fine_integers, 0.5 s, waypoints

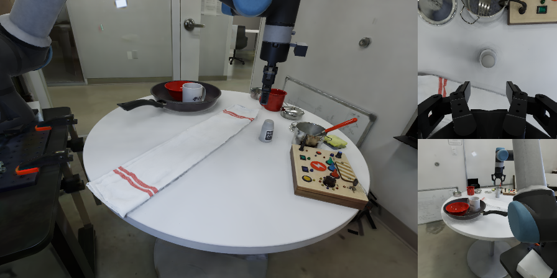R 741 -129 150, 0 0 -100, -58 -82 0, 52. Camera 368 -672 361, 29 81 -51, 95 -31 6
74068,-12896,14976,-29952,9477,-21,5170

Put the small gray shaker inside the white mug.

76384,-14734,9015,-29960,9452,-26,5184
